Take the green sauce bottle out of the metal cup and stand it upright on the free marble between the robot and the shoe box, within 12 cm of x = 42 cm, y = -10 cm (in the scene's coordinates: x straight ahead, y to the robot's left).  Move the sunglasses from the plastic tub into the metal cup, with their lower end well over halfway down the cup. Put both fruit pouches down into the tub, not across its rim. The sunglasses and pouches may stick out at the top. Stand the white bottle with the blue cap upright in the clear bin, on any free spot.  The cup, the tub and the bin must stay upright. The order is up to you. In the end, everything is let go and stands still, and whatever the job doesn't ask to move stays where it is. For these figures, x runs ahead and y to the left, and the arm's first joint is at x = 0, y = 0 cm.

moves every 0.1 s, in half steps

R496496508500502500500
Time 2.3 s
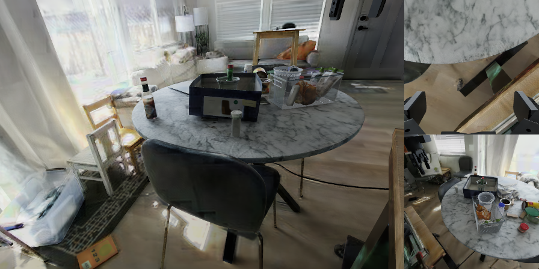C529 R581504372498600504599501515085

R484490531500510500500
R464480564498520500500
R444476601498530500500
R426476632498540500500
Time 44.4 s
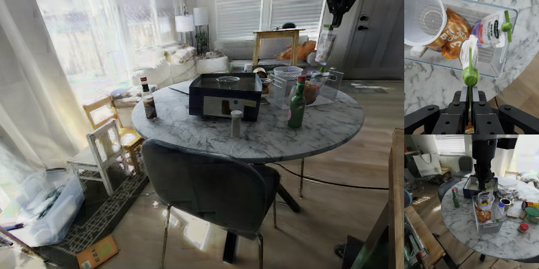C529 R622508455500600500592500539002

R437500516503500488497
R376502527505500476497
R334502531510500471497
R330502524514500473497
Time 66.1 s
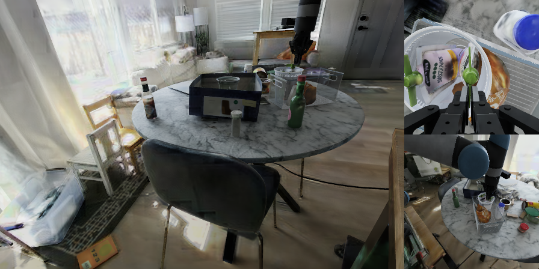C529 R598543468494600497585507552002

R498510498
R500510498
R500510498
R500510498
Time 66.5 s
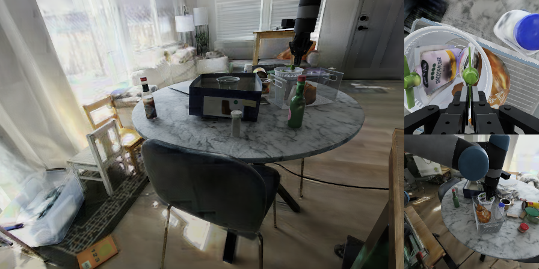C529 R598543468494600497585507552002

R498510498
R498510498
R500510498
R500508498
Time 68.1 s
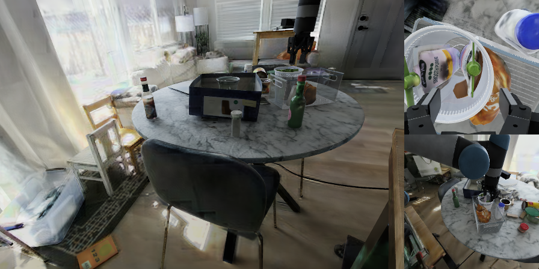C529 R598542467494600496585507552058

R502444500
R500460500
R500478502
R500492500
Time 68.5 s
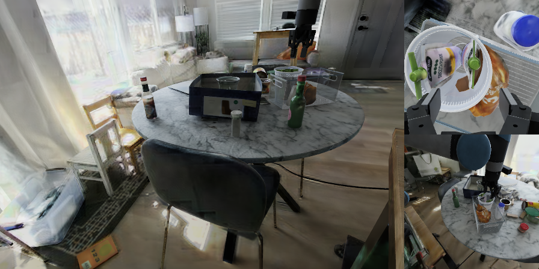C529 R598537467494600496585508552058

R500492500
R500494500
R500494500
R500496500
hold
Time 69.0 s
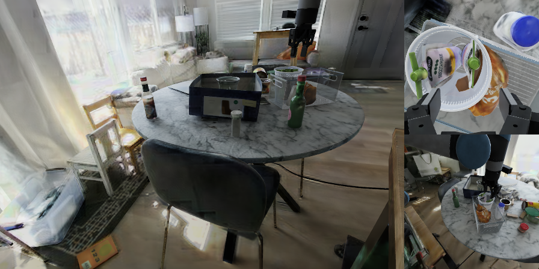C529 R598536467494600496585507552058

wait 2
R503500510500506498500
R510504537500520496500
R518512571502538492500
R524520598502550492500
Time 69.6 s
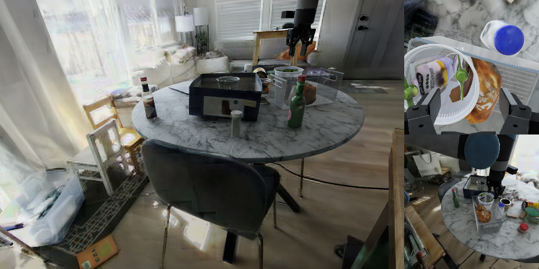C529 R599536475496600498592505539058

R528526604503556490500
R527526592502550492500
R521522561500536494500
R512514529500516498500
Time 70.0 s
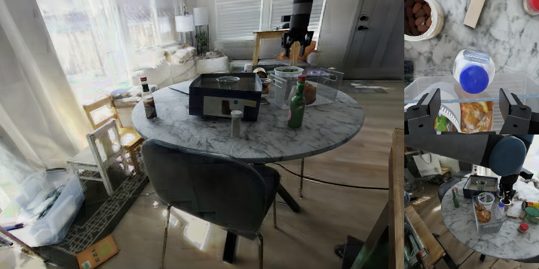C529 R603539490499600500599501513058

R506508508
R504506502
R504504502
R502504502
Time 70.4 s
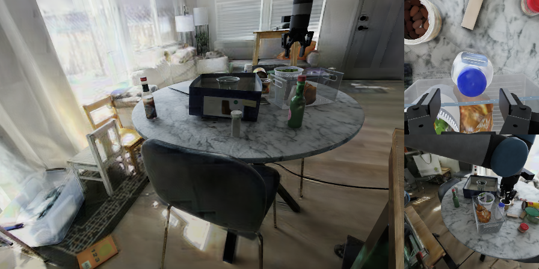C529 R603540490499600500599501512058

R502504500
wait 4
R500512500
R500522500
R500528500
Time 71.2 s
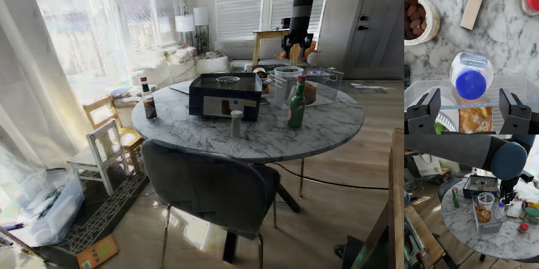C529 R604542490500600500599500512058

R500524500
R500522498
R500520498
R500516498
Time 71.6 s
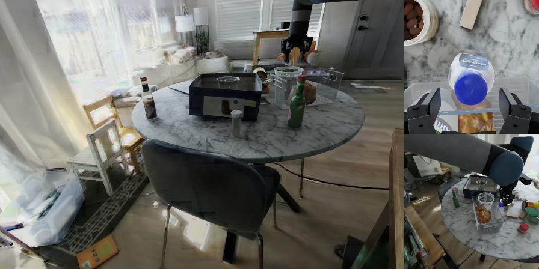C529 R604545490500600500599500512058

R500516500
R500514500
R500516500
R500514498
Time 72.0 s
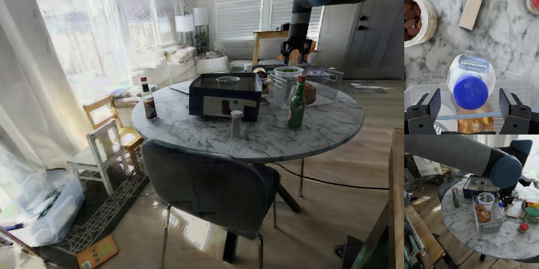C529 R604548490500600500599500512058

R500514498
R500512498
R500510500
R500510498
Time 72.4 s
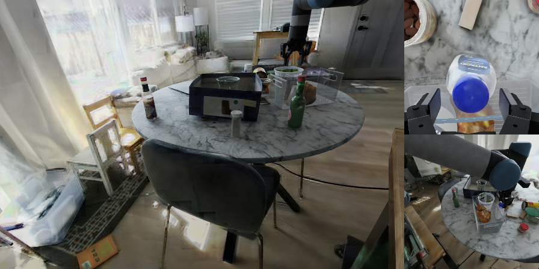C529 R604550490500600500599500512058

R500508498
R500508498
R500508500
R500508500
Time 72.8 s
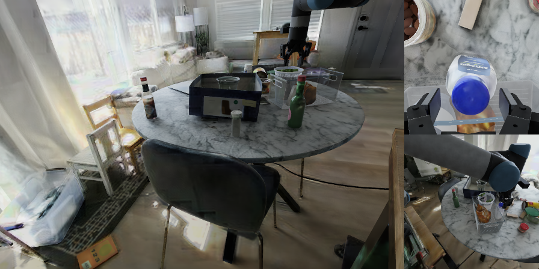C529 R604551490500600500599500512058

R500508500
R502508498
R502508498
R500508498
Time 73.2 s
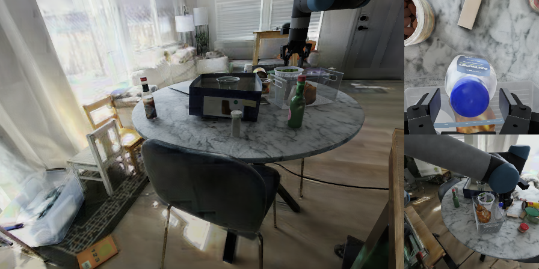C529 R604552490500600500599500512058

R500506500
R500508500
R500508498
R500506498
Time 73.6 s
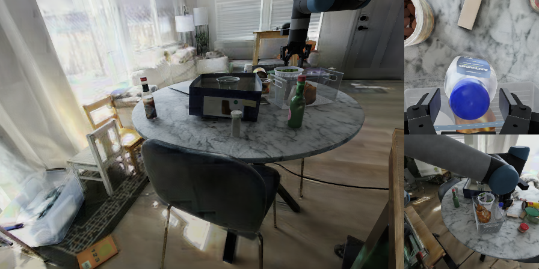C529 R604553490500600500599500512058

hold
hold
hold
hold
R500500500500500500460
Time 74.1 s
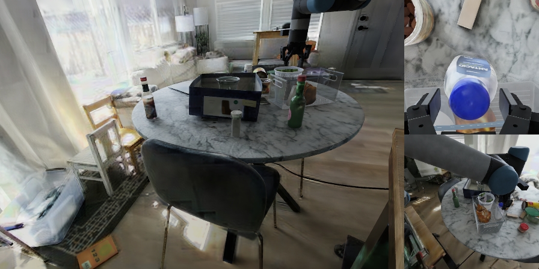C529 R604553490500600500599500512058

R500500500500500500460
R500500500500500500460
R500500500500500500460
R500502500500500500463
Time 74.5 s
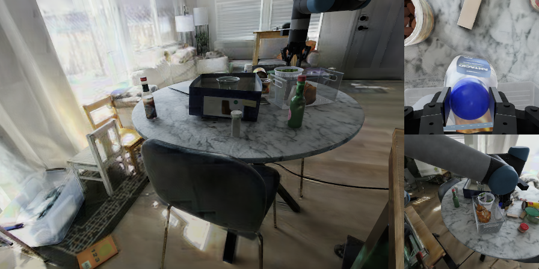C529 R604553490500600500599500512037

R500502500500500500463
R500500500500500500463
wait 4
R498476504
R498452508
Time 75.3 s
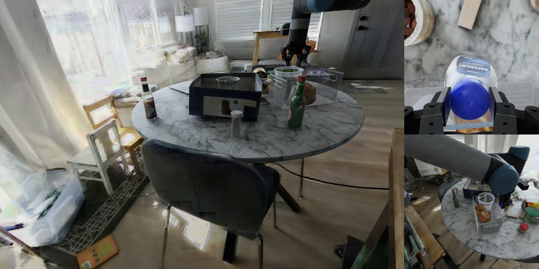C529 R604551491500600500599500512037

R498410508
R500382506
R500362504
R500362502
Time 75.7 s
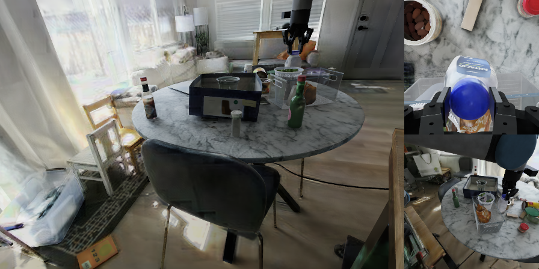C529 R604533491500600499599500512037

R500384500
R500404500
R500444500
R500468500
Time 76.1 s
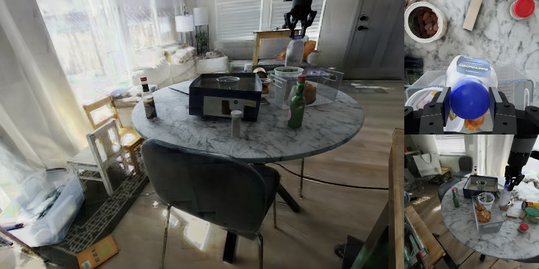C529 R604519492500600499599500512037

R500488500
R500488500
R500492500
R500494500
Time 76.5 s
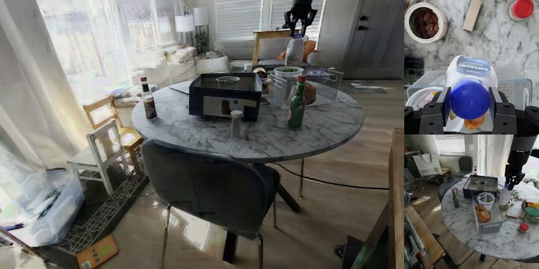C529 R604518491500600500599500512037

hold
hold
R500500498500502500490
R506498494500510500490
R515498489500522500490
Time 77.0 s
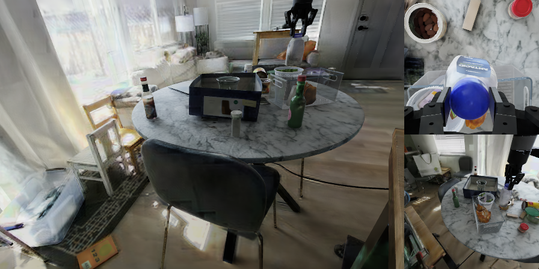C529 R604518491500600500600500508037

R525498483500534500490
R531500478500544500490
R536498472500552500490
R540498466500558500490
